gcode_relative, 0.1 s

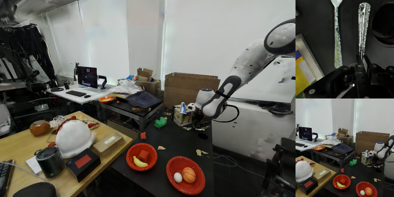R 603 -219 36, 11 -9 -99, -73 67 -14, 7. Camera 322 527 563, 70 -61 -36, -66 -76 1

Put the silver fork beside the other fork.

G91 G1 X0.0 Y0.0 Z0.0 A0.0 B0.0 C0.0 S0.4
